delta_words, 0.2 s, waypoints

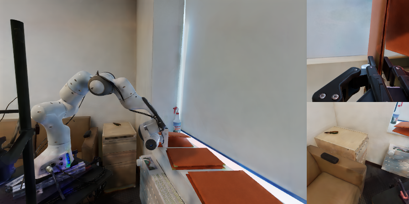R 36 396 1054, 12 19 97, -6 98 -18, 16. Camera 546, 0 11 99, 100 -3 0

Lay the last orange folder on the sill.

R right 14 down 16 away 2 tipnear 1 cw 2 tipright 1 close 16
